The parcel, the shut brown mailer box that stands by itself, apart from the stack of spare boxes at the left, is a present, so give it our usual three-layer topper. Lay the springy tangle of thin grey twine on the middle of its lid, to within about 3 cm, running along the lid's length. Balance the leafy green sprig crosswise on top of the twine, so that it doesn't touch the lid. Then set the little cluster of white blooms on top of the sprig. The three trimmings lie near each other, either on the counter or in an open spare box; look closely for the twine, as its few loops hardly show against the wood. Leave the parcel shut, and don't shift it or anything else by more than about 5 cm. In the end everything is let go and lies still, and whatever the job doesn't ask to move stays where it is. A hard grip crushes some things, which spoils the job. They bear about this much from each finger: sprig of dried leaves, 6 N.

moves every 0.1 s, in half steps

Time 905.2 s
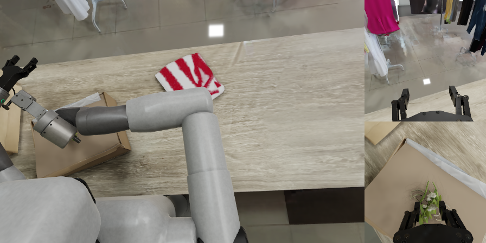C573 R374668297447582523553511584035e489622293 L338658358522527594598496478072e346675228

R512438502
R544452504502498500512
R574470507502498500512
R596484511502500500521e597476505
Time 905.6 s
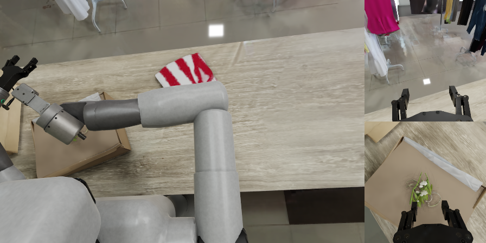C573 R385660298446581522552511585048e499618294 L338658358522527594598496478072e346675228

R602488508502500500515e606476497
R592492509502500498517
R576494506500500498510
R552494503502500500510
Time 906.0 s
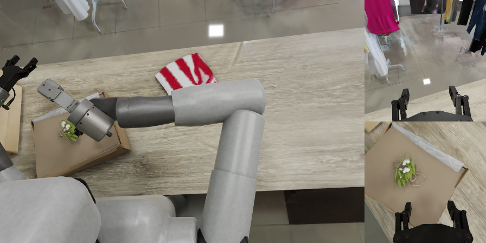C573 R402659299447582523553510584068e516615293 L338658358522527594598496478072e346675228

R534496504502500500505
R516498501e519484495
R504498501e509484498
hold
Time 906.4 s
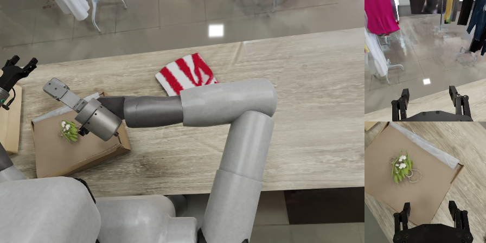C573 R405658299447581523553510584071e520614292 L338658358522527594598496478072e346675228

hold
hold
hold
hold
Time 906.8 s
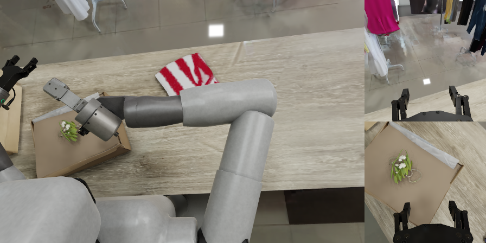C573 R405658299447581524553510584071e520614292 L338658358522527594598496478072e346675228

hold
hold
hold
hold
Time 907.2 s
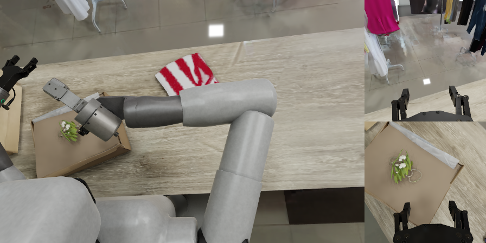C573 R405658299447581523552510585071e520614292 L338658358522527594598496478072e346675228

hold
hold
hold
hold
